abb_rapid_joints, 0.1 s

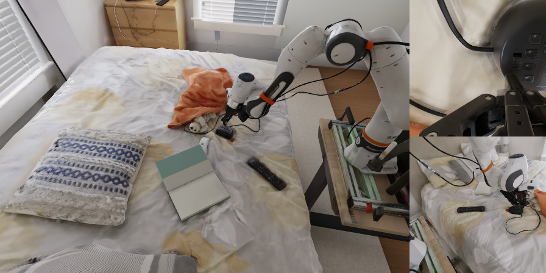R joints -16 44 2 -109 -14 167 23, 660 -152 44, 23 -9 -97, 41 91 2, 0. Camera 604 788 962, 12 -66 -74, -98 -18 0
MoveAbsJ [-15.7,44.5,1.8,-108.7,-14.1,166.9,23.2], vmax, fine, tool0;
g_MoveTo 0.0;

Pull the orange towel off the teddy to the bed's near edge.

MoveAbsJ [-14.3,46.2,0.7,-107.4,-14.7,167.9,23.9], vmax, fine, tool0;
g_MoveTo 0.2;
